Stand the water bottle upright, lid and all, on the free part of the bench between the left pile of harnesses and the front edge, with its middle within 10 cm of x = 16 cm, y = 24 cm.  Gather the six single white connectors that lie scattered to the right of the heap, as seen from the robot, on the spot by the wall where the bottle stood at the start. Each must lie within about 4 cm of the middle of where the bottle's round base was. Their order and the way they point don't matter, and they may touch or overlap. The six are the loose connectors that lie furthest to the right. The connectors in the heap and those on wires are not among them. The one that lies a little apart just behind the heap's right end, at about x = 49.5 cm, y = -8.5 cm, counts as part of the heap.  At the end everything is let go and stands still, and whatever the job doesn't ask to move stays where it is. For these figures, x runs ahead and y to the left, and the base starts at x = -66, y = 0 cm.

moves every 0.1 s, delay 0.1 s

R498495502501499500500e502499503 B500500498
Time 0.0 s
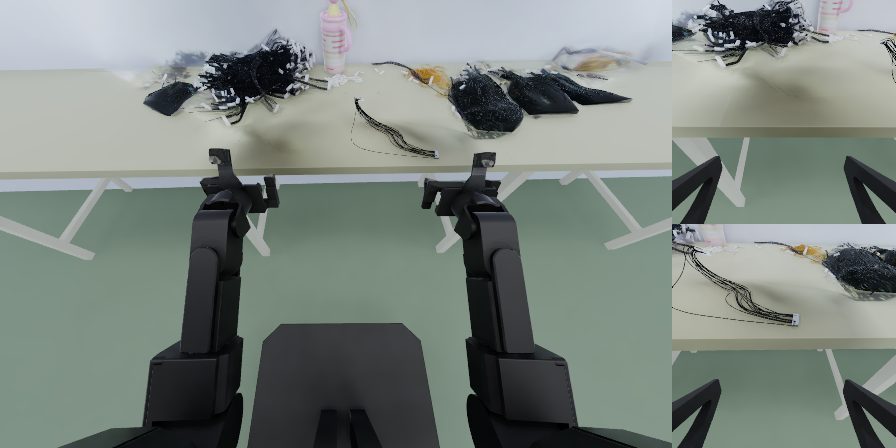C560 R567599336502536593600497498099e577609220 L451596336501534594600497500099e439610220

R493482509504498502500e509498512
R487462518509496504500e519495527
R480441525513492504500e531490542
R474428525515490504500e539483551
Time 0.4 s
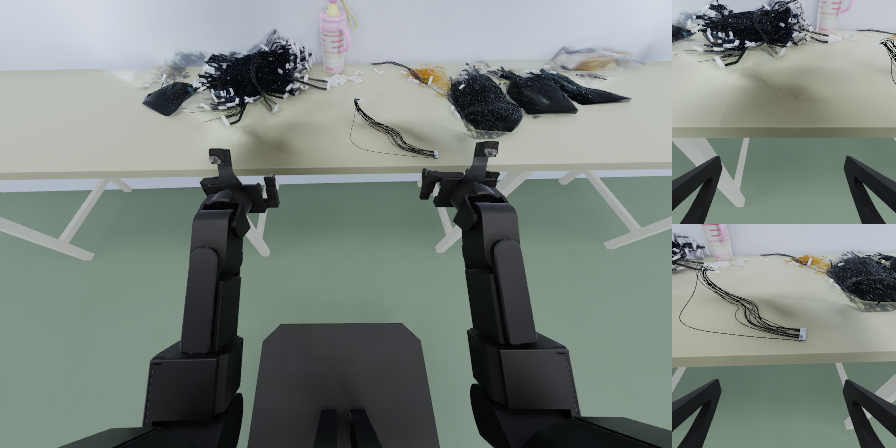C560 R563591341497531595600504502099e582607227 L451596336501534594600497500099e439610220

R469423521515488504500e544474558
R465425515512486504500e548464561
R467431508509486503500e551453561
R470440502505486500500e552441558
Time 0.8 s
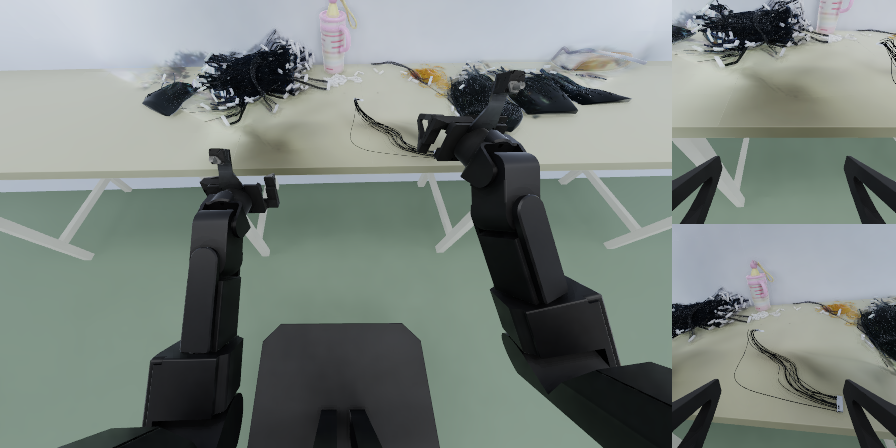C560 R551563349480515597597513518099e599596249 L451596336501534594600497500099e439610220

R478454496500488497500e551432550
R490469491495492495500e549425540
R504484488491497493500e546420527
R520494486488501491500e543419514
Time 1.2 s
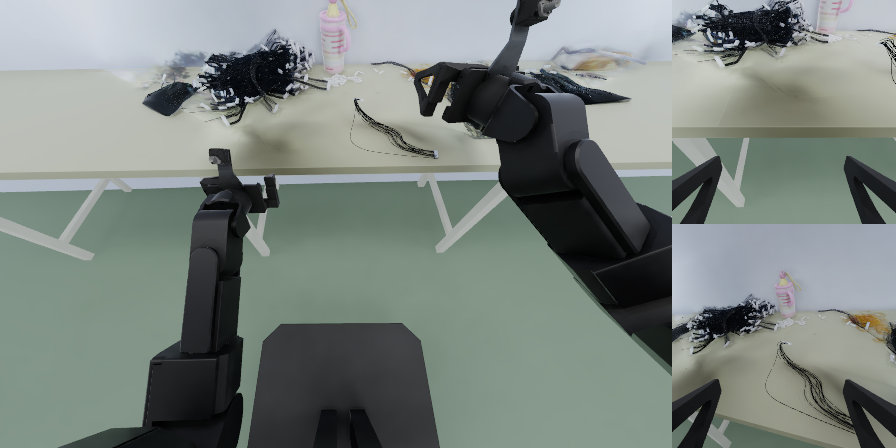C560 R545548349468521593594515529099e618569268 L451596336501534594600497500099e439610220

R535503484485506490500e538421501
R550508481484512489500e534426490
R558511476484515490500e528434481
R561513471484517492500e524443474
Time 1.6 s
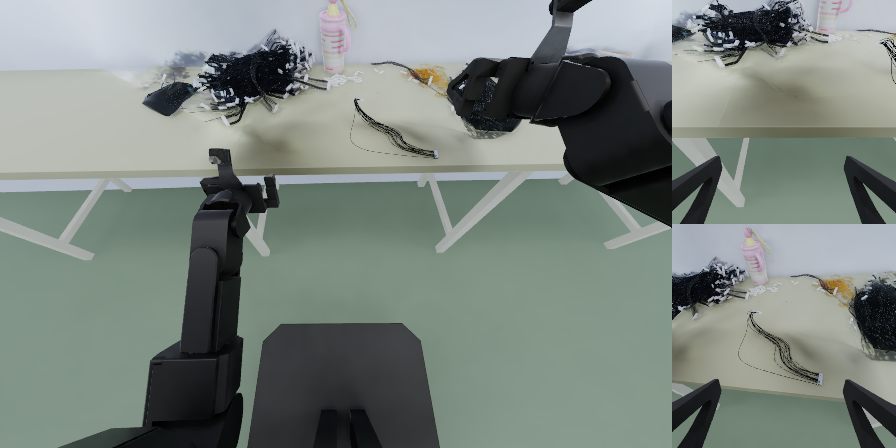C560 R562551343484546587599510512099e632539269 L451596336501534594600497500099e439610220

R561512468486518493500e520453471
R554510467488517495500e515464471
R544509469490514497500e512473473
R532506475493510498500e508481478
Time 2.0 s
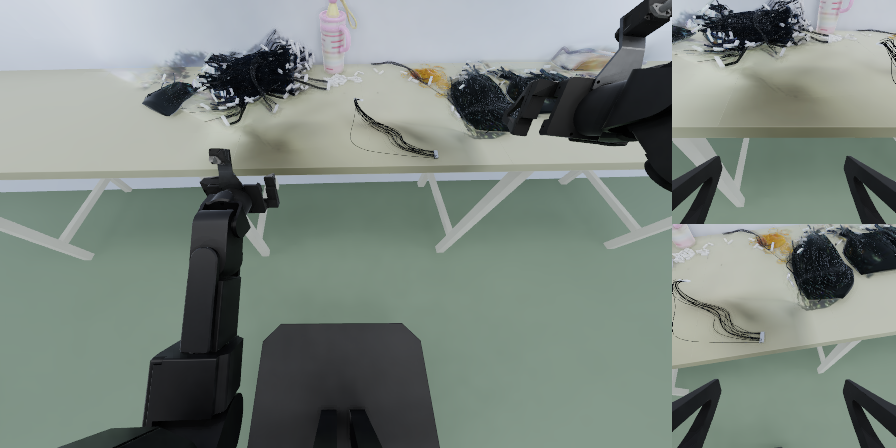C560 R586557331510564576599503485099e640522259 L451596336501534594600497500099e439610220

R520502484496506498500e505490487
R507501492e502496495
R501499498
R500498499
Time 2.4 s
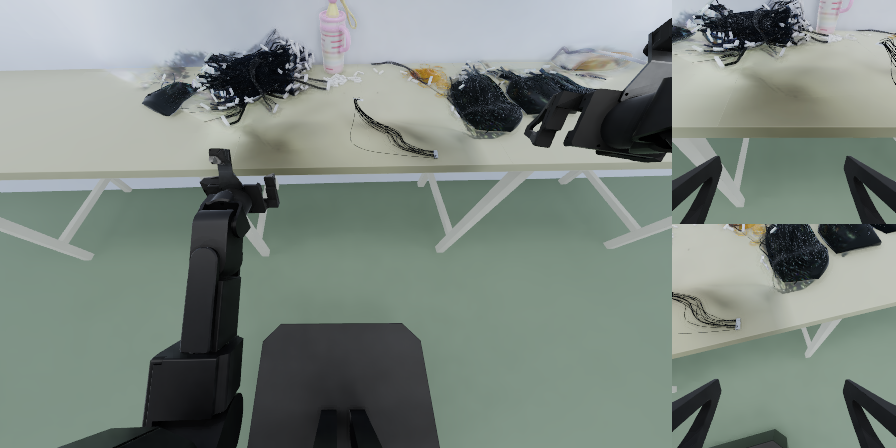C560 R593559325516569571597500477099e642517254 L451596336501534594600497500099e439610220

hold
hold
hold
hold
hold
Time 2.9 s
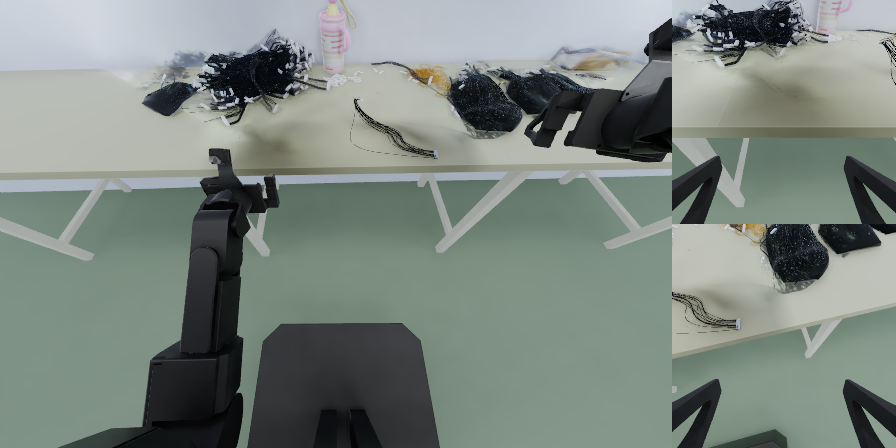C560 R592559325516569571597500477099e642517254 L451596336501534594600497500099e439610220

hold
B504499504
B509497508
B514496511
B518494512
B519493513
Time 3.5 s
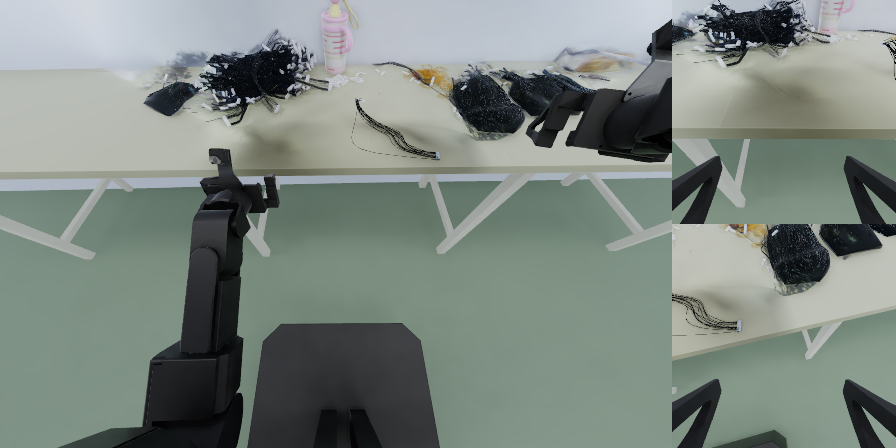C560 R592558326516568571597500477099e642517255 L451596337501534594600497500099e439610220

B520493513
B519493513
B519493513
B519493513
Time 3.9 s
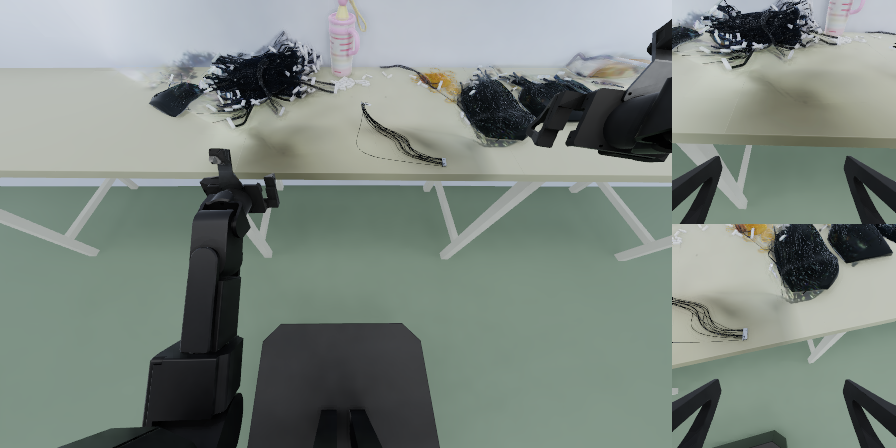C559 R590555326516568571598500478099e640514255 L448593336500534594600497501099e438607219

B520493513
B520493513
B520493513
B520493513
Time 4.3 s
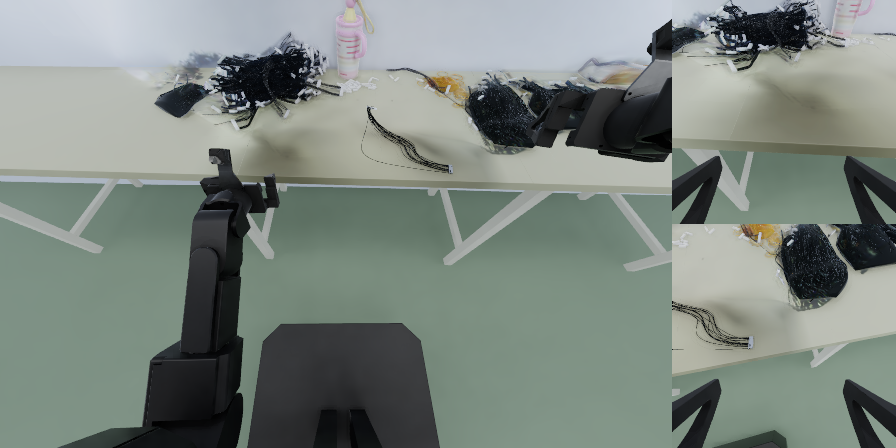C560 R591558328516568571597500477099e640517257 L449596339501534594600497500099e438610223

B519493513
B519493513
B519493513
B519493513
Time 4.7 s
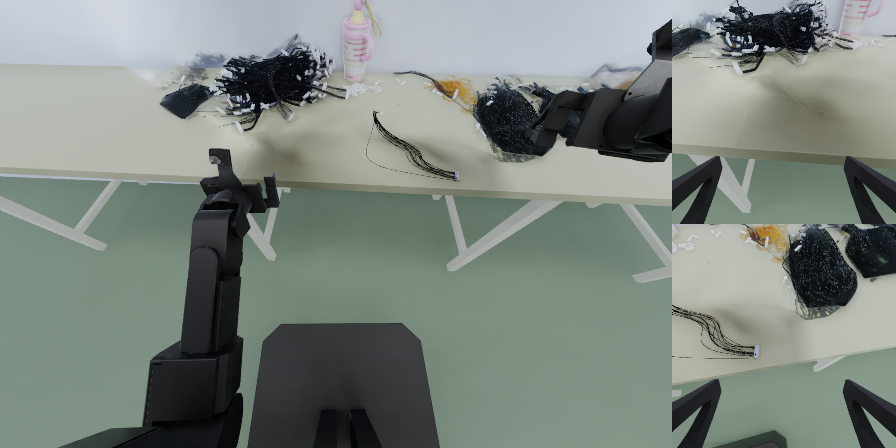C559 R591557330516568571597500477099e640516259 L449595341501534594600497500099e438609224

B520493512
B520493513
B520493513
B519493513
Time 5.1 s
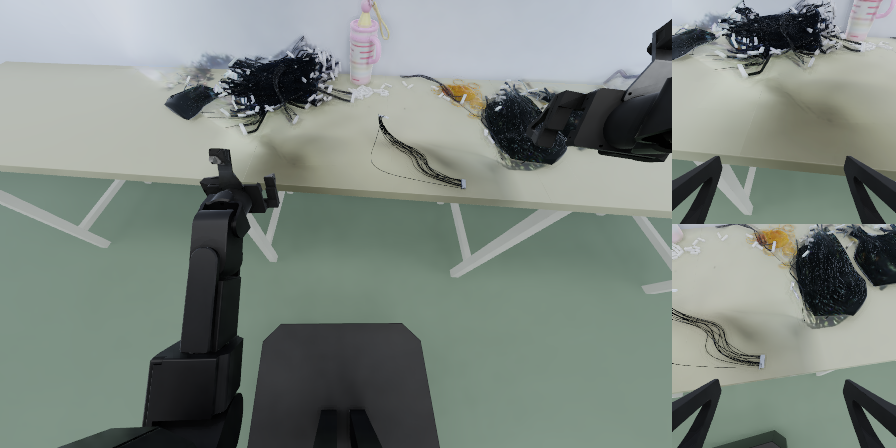C560 R593558322517568571597500477099e642516251 L451595333501534594600497500099e439609217

B519493513
B519493513
B519493513
B519492513
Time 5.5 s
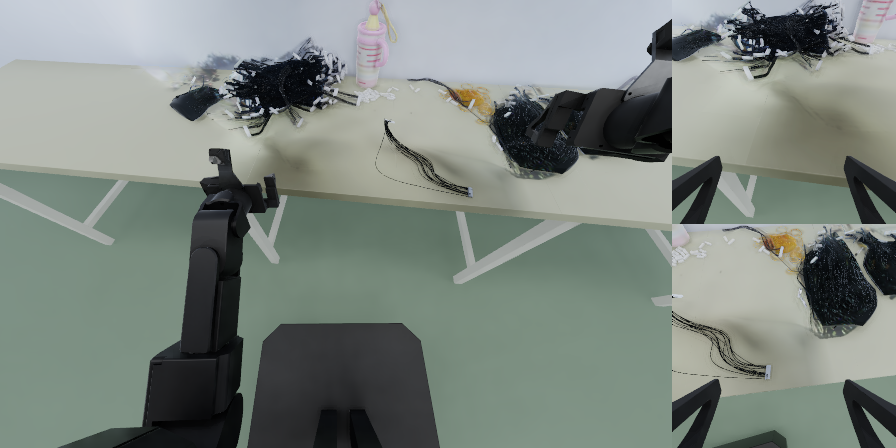C560 R593556328516568571598500478099e643514257 L451593338500534594600497501099e441607221

B519492513
B519492513
B520493512
B520493512
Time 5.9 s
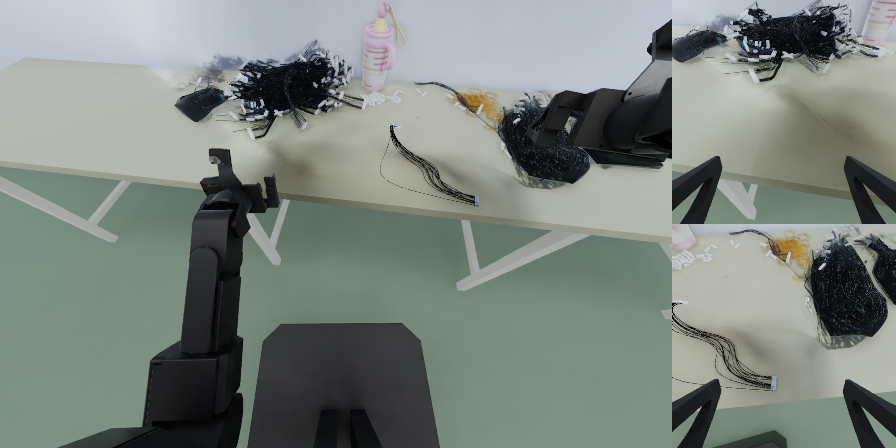C559 R593556326517568571597500477099e642514255 L451593338501534594600497500099e439607222

B520493512
B519493513
B519493513
B519493513
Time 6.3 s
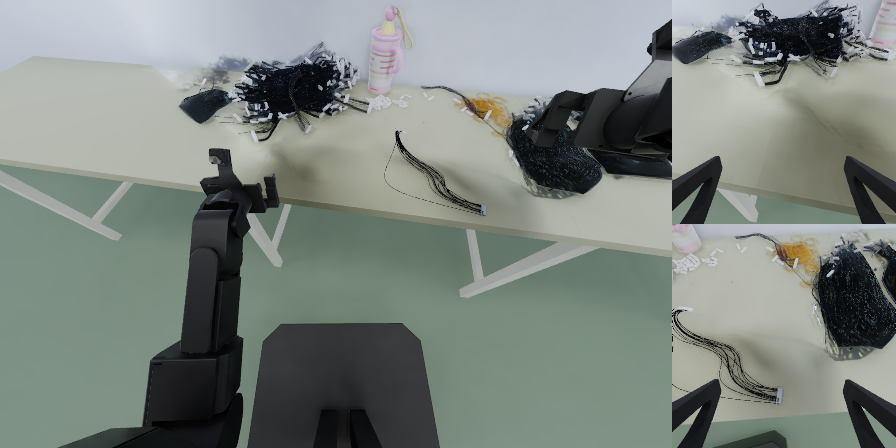C560 R594558328516568571598500478099e644516257 L452595337500534594600497501099e442610221

B519493513
B519493513
B519493513
B519493513
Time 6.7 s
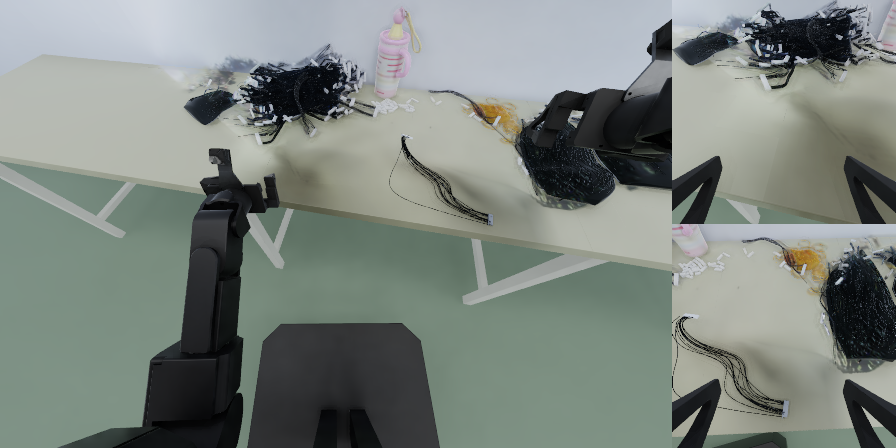C560 R593558326517568571597500477099e642517255 L451596337501534594600497500099e439610221

B519493513
B519493513
B519492513
B520492512
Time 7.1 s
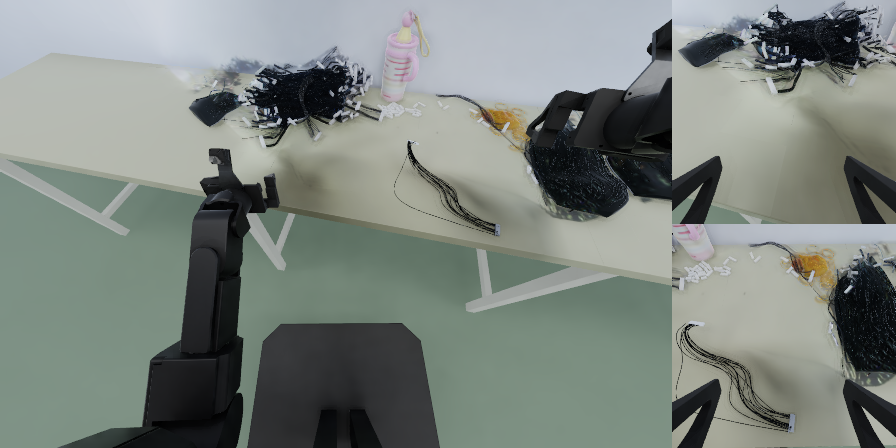C560 R593561323517568571597500476099e642519251 L451598335502534594600497499099e439612219

B520492513
B520493513
B520493513
B519493513
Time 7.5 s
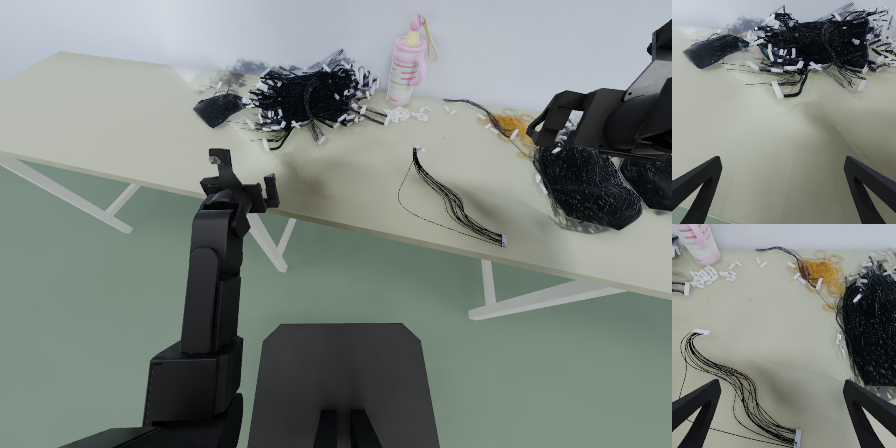C559 R591553329516568571597500478099e640512258 L449591340500534594600497501099e438605223

B519493513
B519493513
B519493513
B519493513
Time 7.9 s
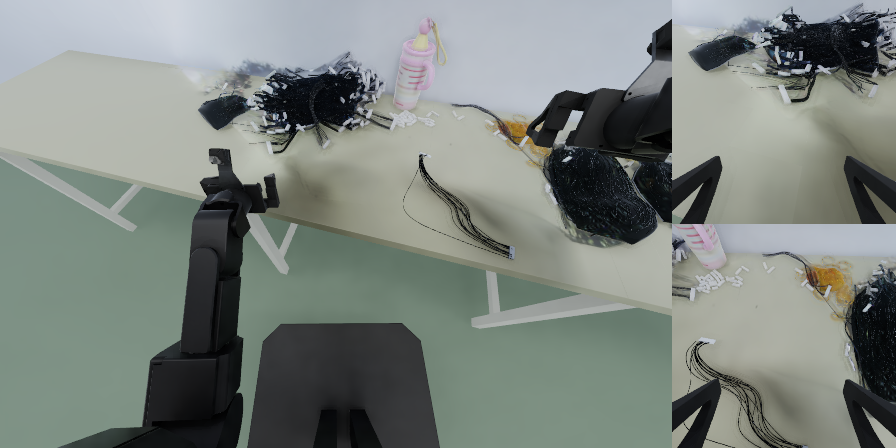C560 R594555326516568571597500477099e643514255 L452593337501534594600497500099e441607221

B519492513
B519492513
B519492513
B519493513
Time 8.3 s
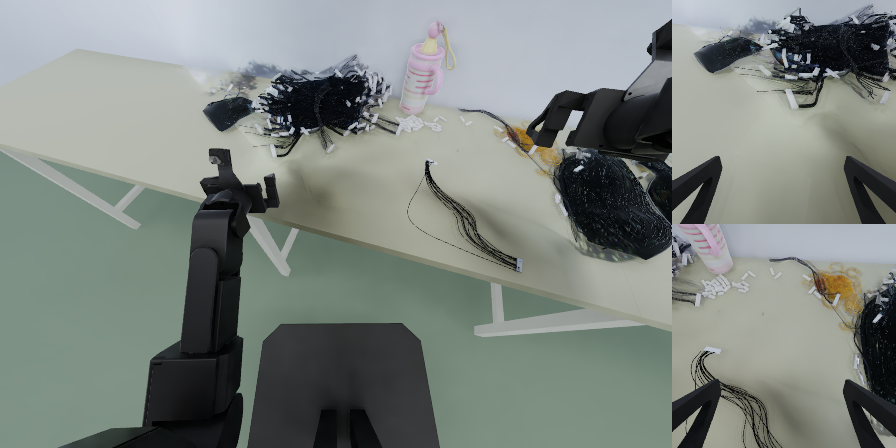C560 R593558325516568571597500477099e643517254 L452596336501534594600497500099e440610220

B519493512
B519493512
B519493513
B519493513
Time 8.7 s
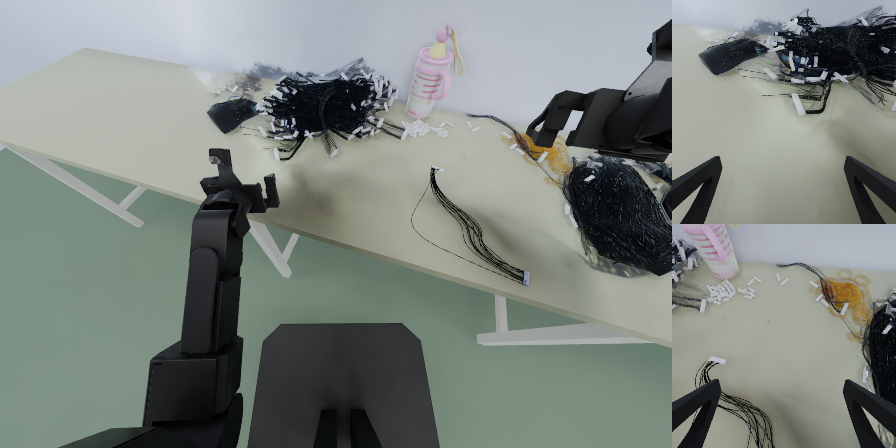C560 R593557328516568571598500478099e643516257 L451595338500534594600497501099e440609222

B520493513
B520493513
B520493513
B520494513
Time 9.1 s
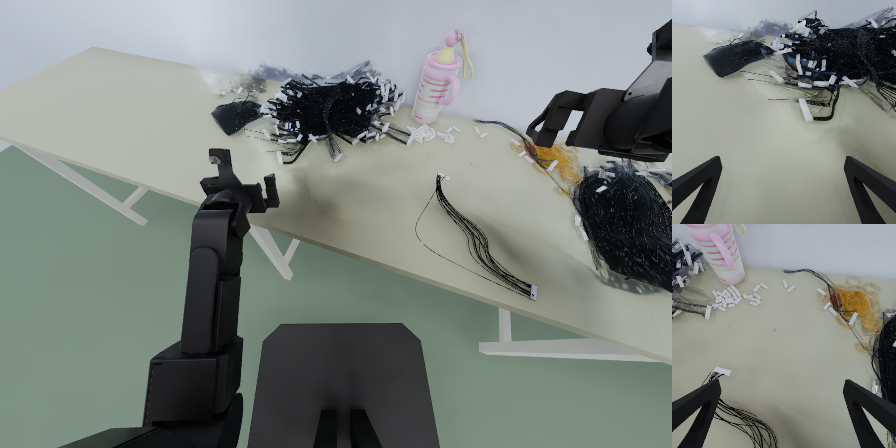C560 R590556326516568571597500477099e639514255 L448593337501534594600497501099e437607221

B519494513
B519494513
B519494513
B520494513
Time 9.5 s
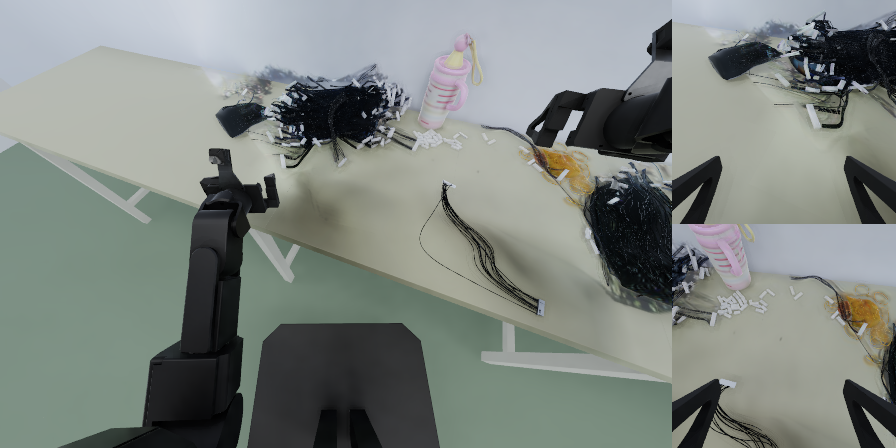C560 R592557328516568571598500478099e642516258 L450595338500534594600497501099e440609221

B520495513
B520495513
B520495513
B520495513
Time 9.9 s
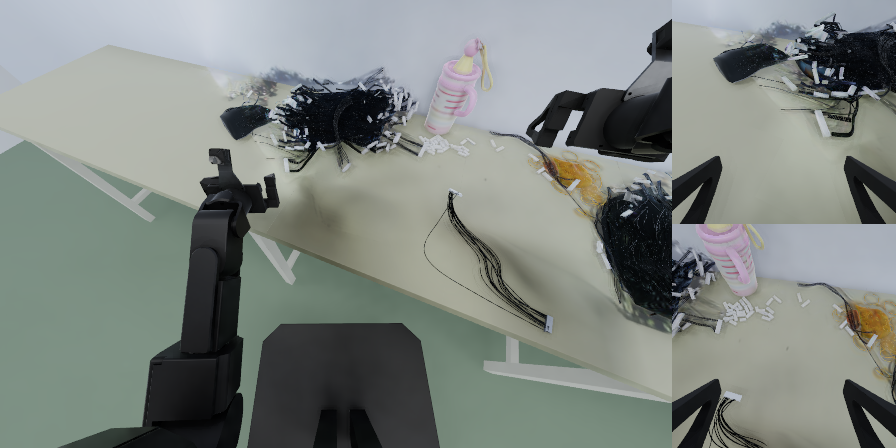C560 R590557327517568571597500477099e639515255 L448594339501534594600497500099e436608222

B520494512
B520494512
B520494513
B520494513
